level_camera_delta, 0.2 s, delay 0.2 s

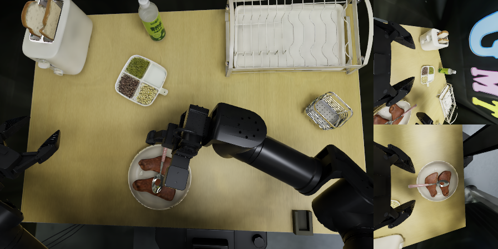R -129 732 15, -39 91 -15, -90 -34 27, 89. L -446 616 85, 31 58 75, 92 3 -40, 92. Camera 854, -9 99 12, 100 9 0

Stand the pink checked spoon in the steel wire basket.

R491531494500489500447
